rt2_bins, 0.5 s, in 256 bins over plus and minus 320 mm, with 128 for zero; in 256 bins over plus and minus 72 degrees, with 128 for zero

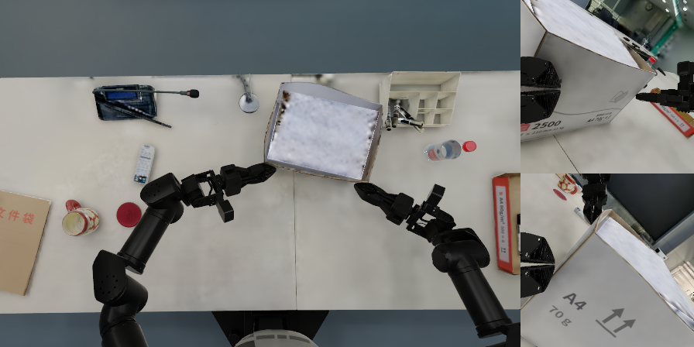R 462 -264 140, 48 82 -31, 57 -56 -61, 0. L 513 4 150, 24 -92 -33, -68 8 -72, 0. Camera 474 30 1172, 3 1 -100, 0 -100 -1

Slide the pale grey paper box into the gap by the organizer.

0 132 127 128 125 128 128 255 130 127 128 128 128 129 255
